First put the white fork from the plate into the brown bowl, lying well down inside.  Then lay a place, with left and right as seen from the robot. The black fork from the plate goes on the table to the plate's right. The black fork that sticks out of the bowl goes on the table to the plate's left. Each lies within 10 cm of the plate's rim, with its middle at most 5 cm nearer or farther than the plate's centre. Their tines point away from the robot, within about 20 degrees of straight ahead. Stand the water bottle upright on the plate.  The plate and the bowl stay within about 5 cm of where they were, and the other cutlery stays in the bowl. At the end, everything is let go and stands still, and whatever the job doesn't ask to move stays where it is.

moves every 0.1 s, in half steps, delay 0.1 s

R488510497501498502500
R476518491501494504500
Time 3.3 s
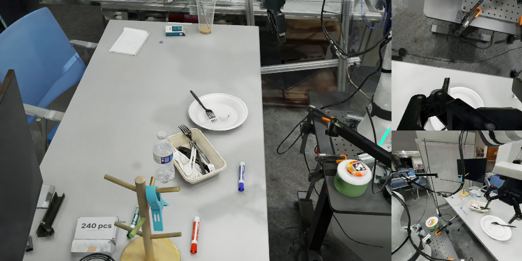C542 R576692573525596484509482402089e661590533

R453536484502490509490
R433550479503486511490
R434552477503486511493
R431556474502484513492
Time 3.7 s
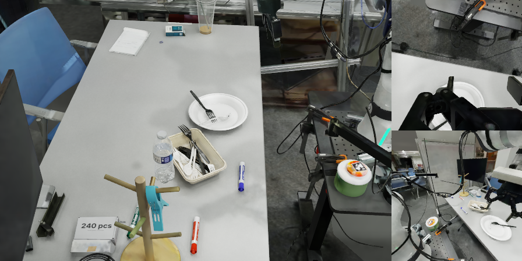C542 R570696571522597487514484402079e659590533

R426558474501484513492
R422558473500484515494
R420560473500484515492
R416560474499482516492
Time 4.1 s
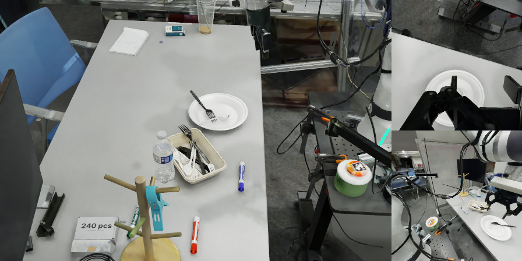C542 R561704567518598491522487403070e651591533

R416560474499482516492
R416560474499482516491
R414558475500484515492
R414556475500484515492
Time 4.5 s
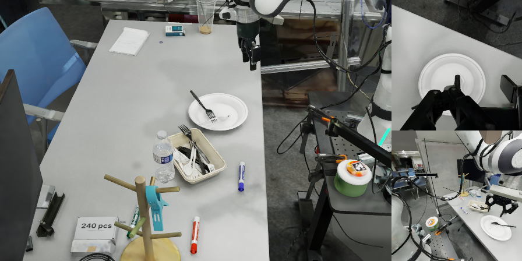C542 R550713563512599493531490405058e643593533

R409556476500484515492
R407558475499484516492
R409558476499484516494
R413564477497484516492
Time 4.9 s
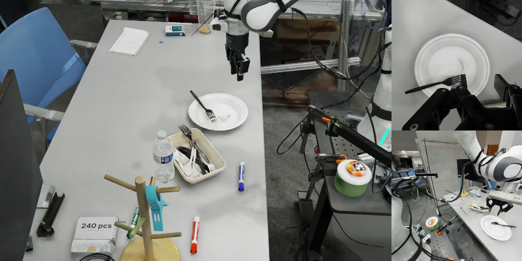C542 R539722559505600495538493408046e634595532

R415568477498484514492
R418568481498484514495
R437550488499488512500
R447546489499488512492
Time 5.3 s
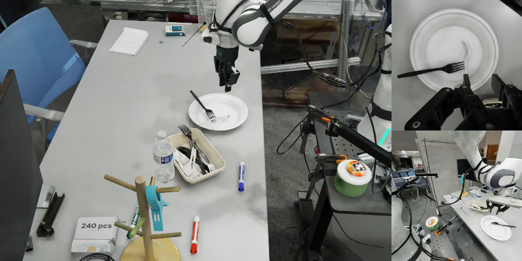C542 R529731556500600495545496411038e625600532

R455542491499490512492
R459540492499490512494
R464538494497490510500
R468532495497492510500
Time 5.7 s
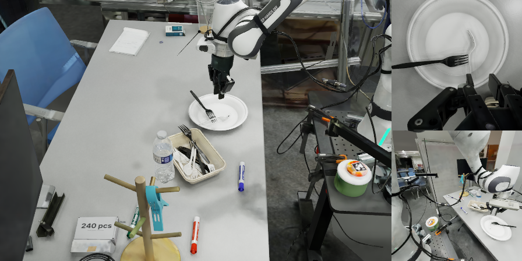C542 R525738554496600495549498413030e620603532

R471524498498494508500
R475520499498494508500
R479516500498494508500
R479516500498494508500
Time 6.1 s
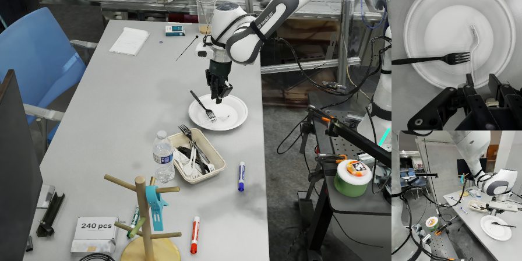C542 R523742553494600495552499415030e617605532

R481518501498496508500
R483518501496496507500
R485514500496496507500
R485508502496498505500
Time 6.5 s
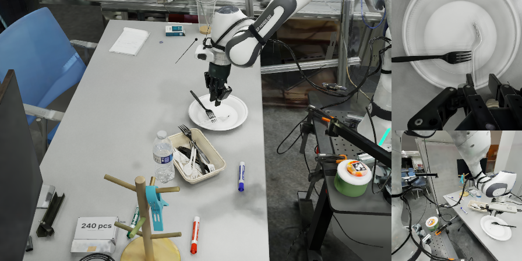C542 R522744553492600495554499416030e615606532

R487502502498498506500
R487500501498498506500
R487498501498498506500
R487498501
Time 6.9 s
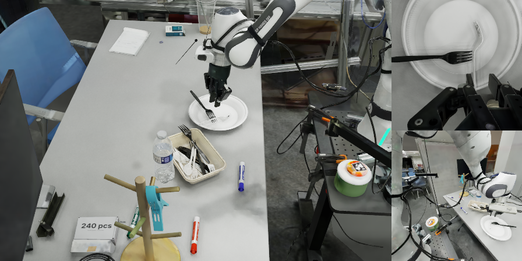C542 R521745553492599494554500416030e615607532

R491500502
R493500502
R496502501
hold
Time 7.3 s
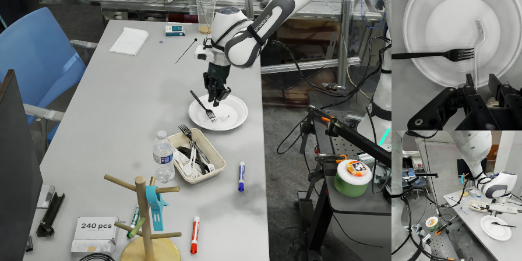C542 R520745553490599494555500416030e614607533

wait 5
R496512499
R491526495
R486550490
R485570485
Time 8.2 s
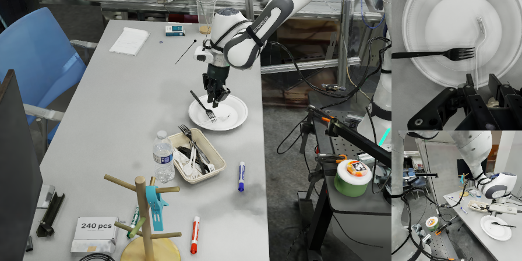C542 R520747553490599493555500416030e613608533

R485578485
R486576490
R489562495
R490548499
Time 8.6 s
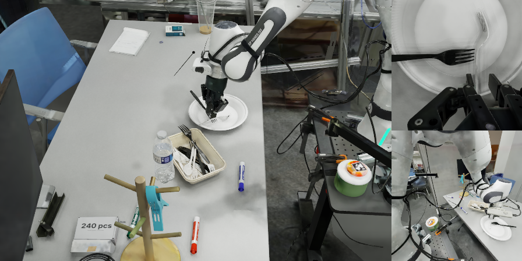C542 R518757550490599494555500416030e607613533

R490534499
R492528500
R496516499
R500510500
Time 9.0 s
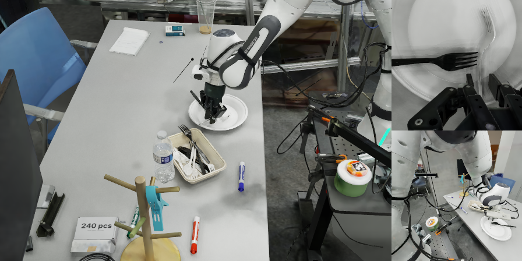C542 R518763550490599494554500416030e603617534

R502502501
hold
hold
hold
R501498498500498500470
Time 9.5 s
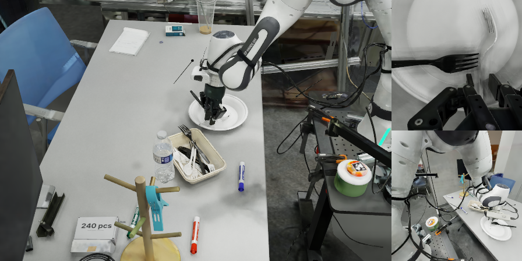C542 R518764550490599494554500416030e603618534

R502498499500498500470
R502498499500500500473
R502498501500500500483
R502498501500500500492
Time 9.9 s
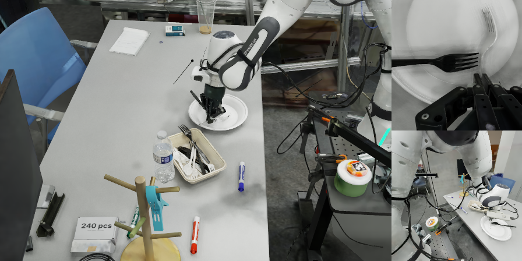C542 R518764550490599494555500416006e603618534

hold
R502488499
R504480499
R504462499
R504444499
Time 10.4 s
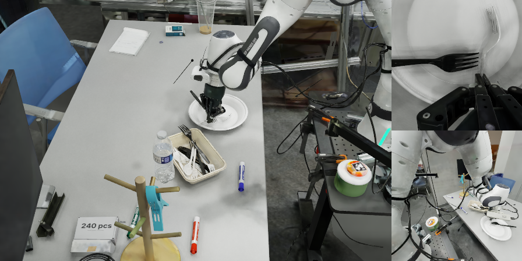C542 R517764550490599494555500416004e603617534

R509428498
R516418496
R523424498500500494496
R527436500500500494496
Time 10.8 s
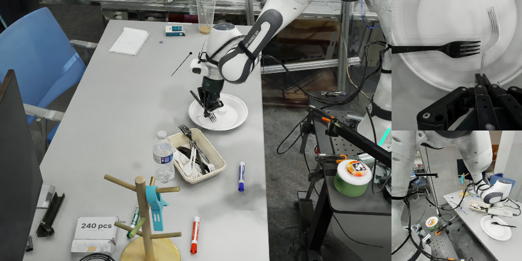C542 R515756550487599493555501416004e606614534

R529458500502500492496
R529478500502500492496
R527490500503500490496
R525496501503500490496
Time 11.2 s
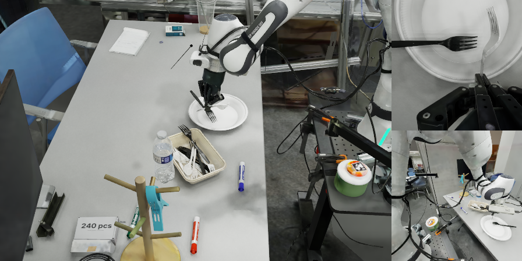C542 R515749550486599492555501416004e610610533

R523496500502500492496
R522494502504500493496
R518494501504502495496
R513492499
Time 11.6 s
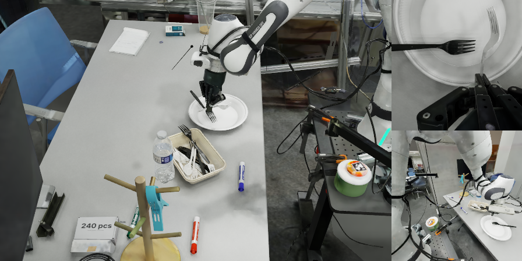C542 R517750550488599493555500417004e610610533

R507494498
R504496499
hold
hold
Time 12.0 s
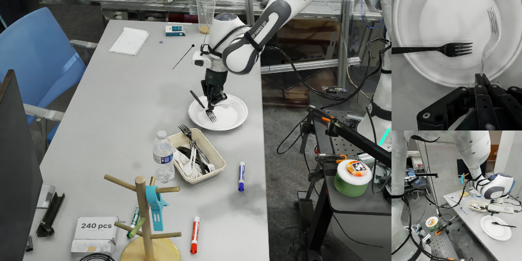C542 R518749550490599493555500416004e611609532

hold
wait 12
R491500487499512498496
R487498473497524497496
R479496458497538495496
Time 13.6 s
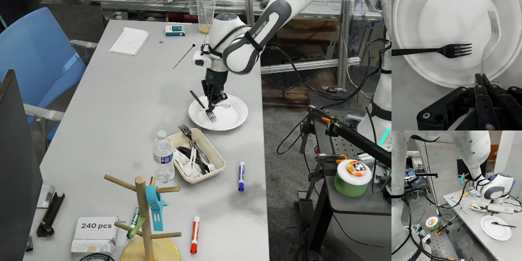C542 R518749550490599493552500415004e612609532

R476496447496546493496
R474496445496550493496
R474498445495552490496
R475500449494554492496
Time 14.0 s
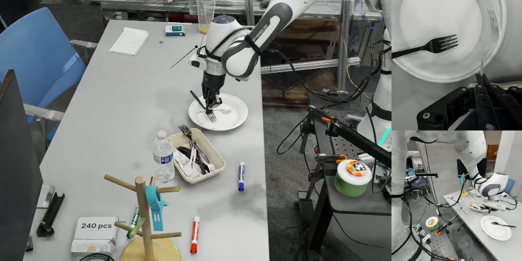C542 R515747542490599494532497405004e611609528

R475500451494554492496
R473502449494554492496
R472500446492556493496
R472500444492556493496
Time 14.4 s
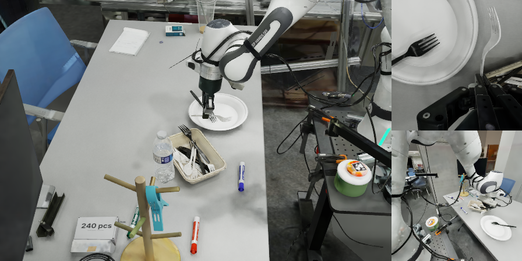C542 R513746535491599494506495400004e610610524

R472500444489556495496
R472500444489556495496
R472500444489556495496
R473500442489556495496
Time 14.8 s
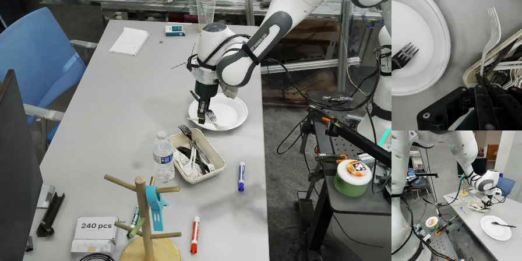C542 R509745527491599493479491403004e609611520

R473500442489556495496
R473500442488556497496
R473500442488556497496
R473500442490556497496
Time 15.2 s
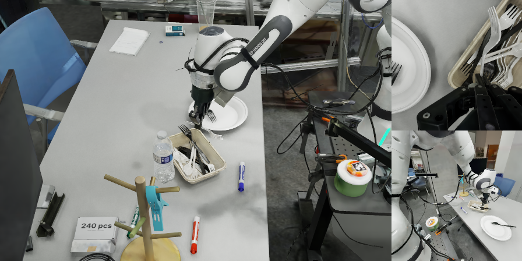C542 R506744519489599492453488413004e609612516

R471500442490554499496
R471504442490554499496
R472508444489556501496
R472514452491554502496
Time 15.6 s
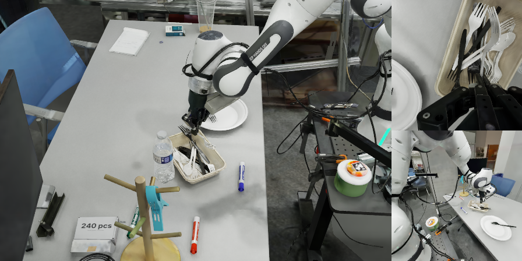C542 R503743511487599491432485429004e608613511

R472522459491552502496
R474544467495536503496
R478558477497522503496
R479560486497512503496
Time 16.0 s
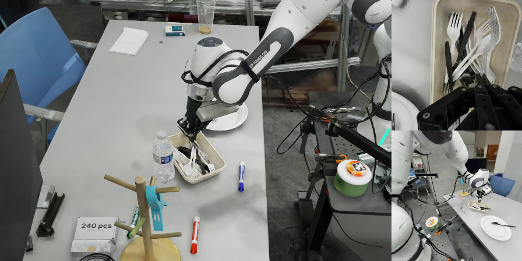C542 R501746505486599490418483446004e607615508

R482560491497508503496
R482552491497506503496
R484544489
R484536489
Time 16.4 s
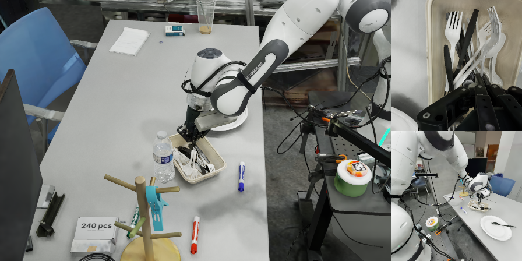C542 R501754505485599492416483448004e604620506

R484530491
R486526492
R485526494
R486526492
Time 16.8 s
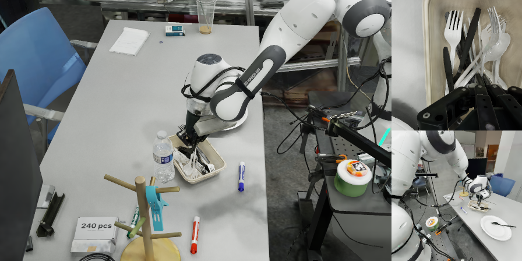C542 R501757504485599492416483449004e602622505

R486526492
R488522492
R488516492
R488510492
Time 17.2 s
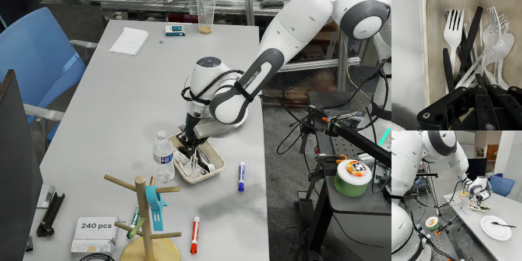C542 R500760504485599492415483449004e601623505

R488508492
R488506492495500503523
R491508495497498503523
R492506498498498501521
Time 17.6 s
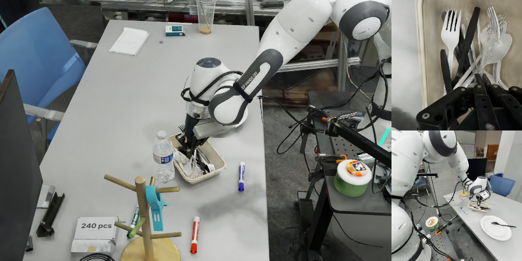C542 R500760504484598491415482450010e601624505

R496504499500498500512
hold
hold
hold
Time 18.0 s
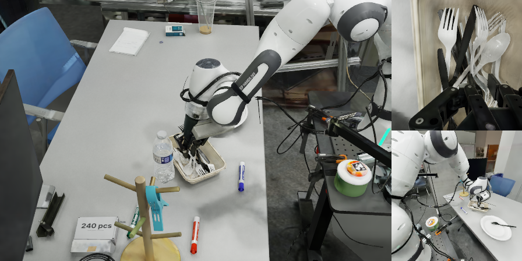C542 R499761504484598490416481450027e600625505

hold
hold
hold
hold
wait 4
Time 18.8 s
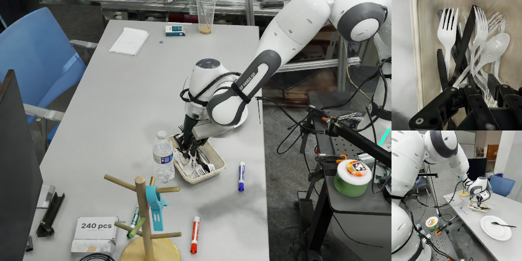C542 R499761503484598490416481449027e600625505

hold
R503500503
R503500503
R503500503
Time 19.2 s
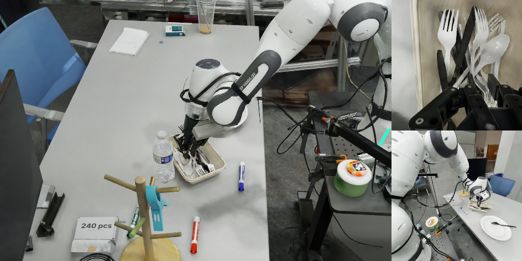C542 R499761503484598490416481449027e600625505

hold
hold
hold
hold
hold
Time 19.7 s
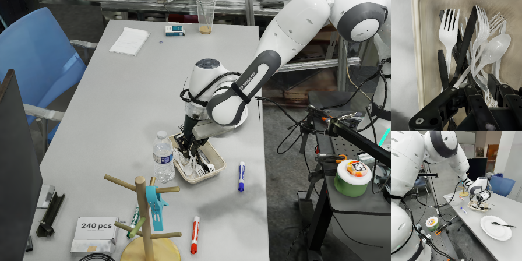C542 R499761503484598490416481449027e600625505

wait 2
R503482503
R507464504
R513436512
R520412516
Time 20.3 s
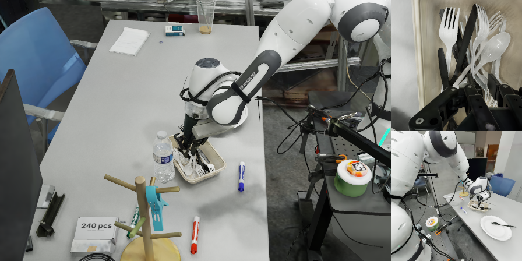C542 R499760504484598491416482449027e601624505

R527418520498490499500
R531432522497478497500
R533454522497462495500
R530470525497452495500
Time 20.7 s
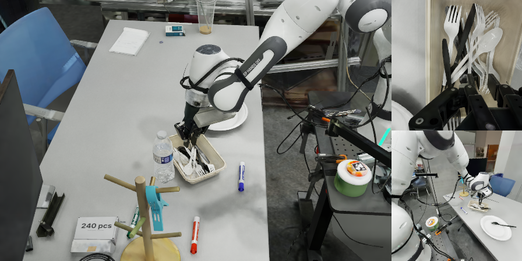C542 R500750507485598490419482444027e604619507

R526480526497448495500
R522484525497446495500
R520486525497444495500
R516486523497442497500
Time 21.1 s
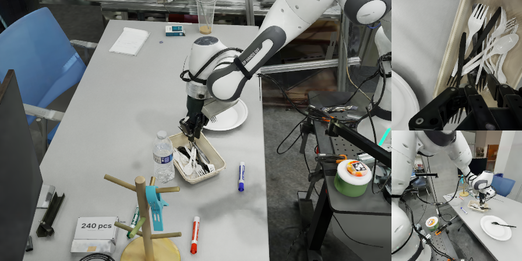C542 R503749512491599488434485426027e605617511

R510484524497442497505
R507484525497442497505
R507484525497442497507
R507486527497442497500
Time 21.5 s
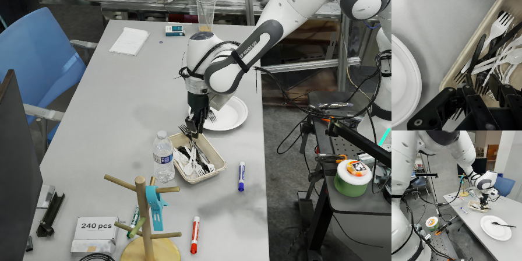C542 R506749516498599486457487411032e605616515

R507488527499442498500
R505488526499444498500
R503490526499444498500
R503490526499444498500
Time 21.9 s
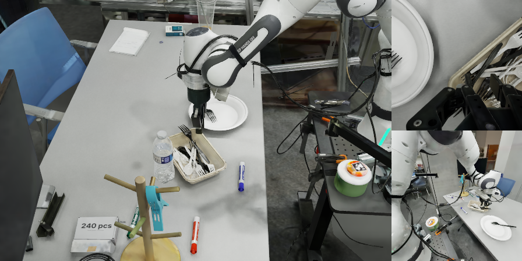C542 R509748521505599487483488402034e604616519

R502492528500442500500
R500494527500442500500
R500496527500442500500
R500496527501442498500
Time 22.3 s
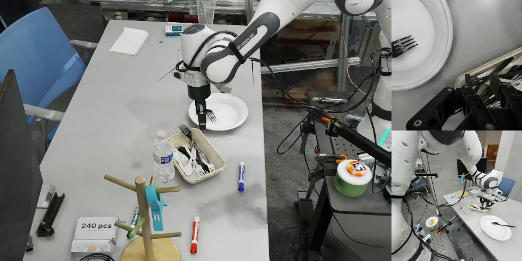C542 R511747526510599491510490401034e604616521

R500496529500442500505
R500496529500444500505
R500496529502444501505
R500496529502442501500
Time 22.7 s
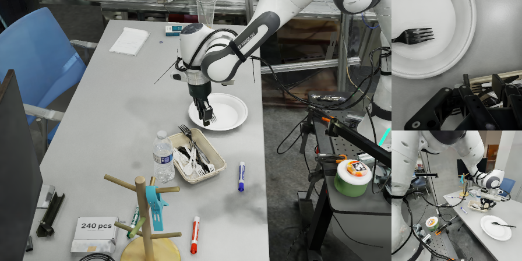C542 R513747531513599495537491408039e604616523

R500494527502442501500
R500494527500442500500
R502494528500442500500
R504492528502442501500
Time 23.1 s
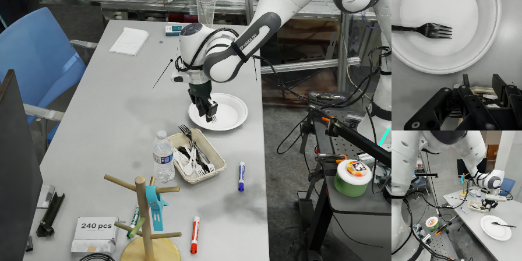C542 R514747537515599502561492421040e603616524

R507492527501444502500
R507492525501444502500
R508490523501442504500
R507490525500442506500
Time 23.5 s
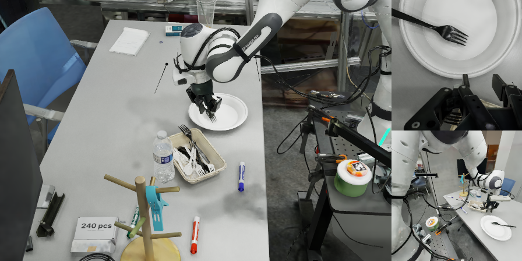C542 R515748542516598508580492440040e604616525

R505488524500442508506
R507488525497442510506
R508488523497442510505
R508488523499442510500
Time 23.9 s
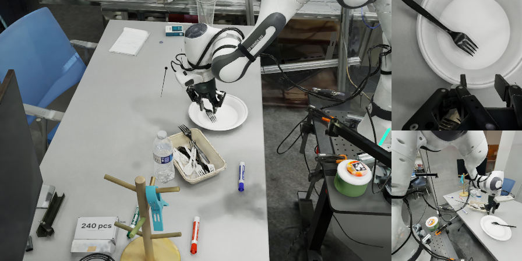C542 R517748547513598514593492464047e605615527

R508488523499440510500
R507486521499440510500
R507486519497440510500
R507486519497442512500
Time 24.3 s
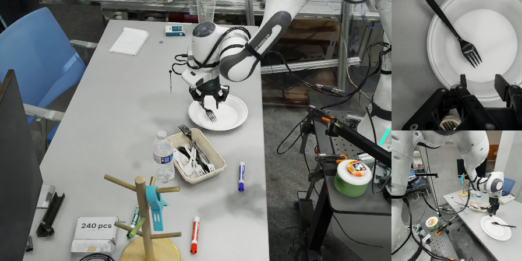C542 R518748553508598518599493492047e607612529

R504486509497458512500
R504486509497460512500
R501486504497462510500
R501486504497462510500
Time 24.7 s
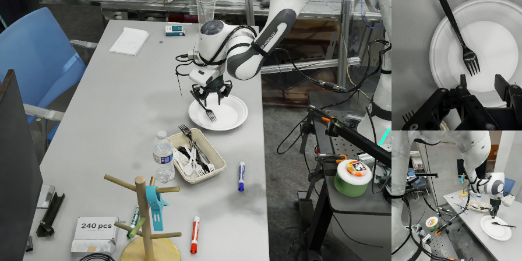C542 R520748557503598519599495513047e610611531

R498486501497472510500
R499486502497472510505
R499484504497470510505
R499486504497466512500
